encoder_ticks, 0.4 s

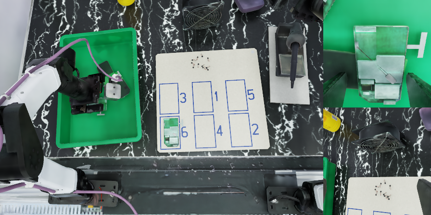R joints 9 81 81 -23 -11 28, 418 -190 331, 87 33 -38, 11 -86 -49, 88. L joints 5 96 54 -47 18 93, 274 313 25, 4 -31 -95, -100 -5 -3, 57. Camera 3 11 850, 29 9 -95, 4 -100 -8
2146,2973,2973,1785,1922,2366,88,2106,3142,2663,1509,2254,3102,57

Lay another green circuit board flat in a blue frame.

2146,2973,2973,1785,1922,2366,88,2105,3142,2664,1504,2255,3101,54
